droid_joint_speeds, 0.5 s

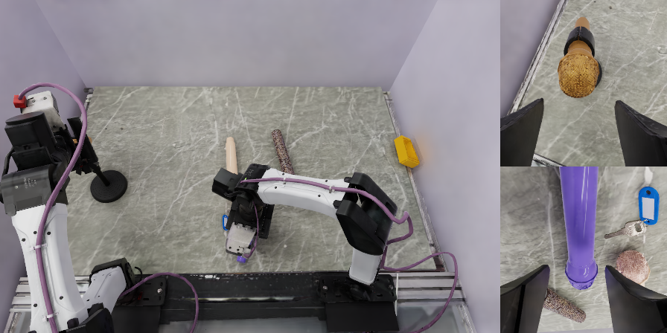R joints 61 104 75 -61 0 -105, 197 -29 78, 1 0 -100, 26 97 0, 57. L joints 16 54 76 -57 -5 -4, 238 387 323, 77 31 -56, 37 -93 0, 71. Camera -181 9 964, 51 -3 -86, -2 -100 3

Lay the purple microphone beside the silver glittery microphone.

[0.00, 0.11, -0.13, 0.24, 0.00, 0.00, 0.35, 0.00, 0.00, 0.00, -0.01, -0.01, 0.01, 0.18]
